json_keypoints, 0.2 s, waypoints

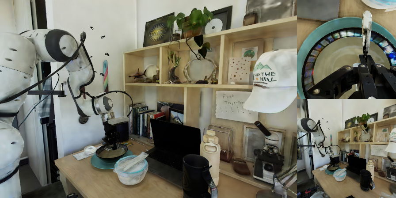R 482 213 96, 6 -30 -95, -97 -26 2, 8. Camera 85 -560 504, 65 75 -12, 75 -66 0
{"arm": {"points": [474.1, 249.0, 210.3, 495.2, 216.6, 95.8, 468.5, 209.5, 96.2]}}

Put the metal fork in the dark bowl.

{"arm": {"points": [483.1, 257.9, 180.8, 504.2, 216.3, 69.8, 484.5, 211.1, 69.8]}}
